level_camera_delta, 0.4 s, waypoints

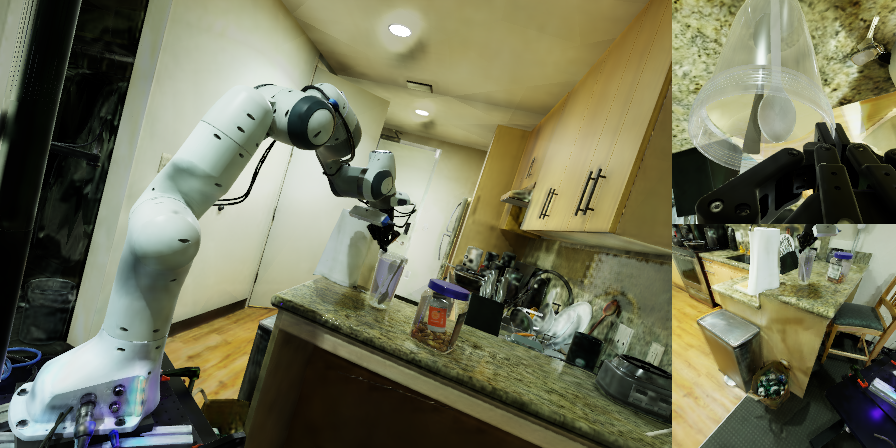R 214 142 1235, 35 87 36, -72 0 69, 6. Camera 330, 3 8 100, 96 -29 0

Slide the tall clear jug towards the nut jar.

R499500499500500500494
